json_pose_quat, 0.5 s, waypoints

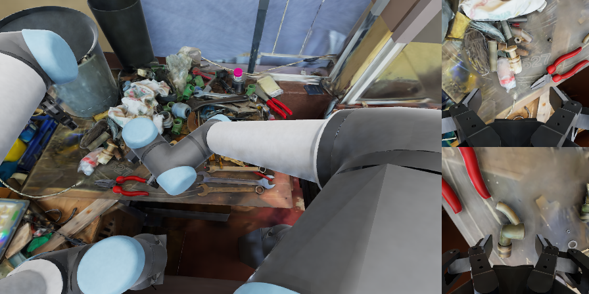R 260 160 55, -1 0 -100, 83 -55 -1, 56. L 371 414 264, 0 0 -100, -66 -75 0, 85. Camera 18 1 706, 47 -5 -88, -7 -100 3
{"right": {"position": [0.260, 0.160, 0.055], "rotation": [0.001, -0.881, -0.473, 0.003], "gripper": 0.056}, "left": {"position": [0.371, 0.414, 0.264], "rotation": [0.001, -0.936, 0.351, 0.000], "gripper": 0.085}}

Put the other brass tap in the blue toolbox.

{"right": {"position": [0.261, 0.165, 0.055], "rotation": [0.000, -0.878, -0.478, 0.000]}}
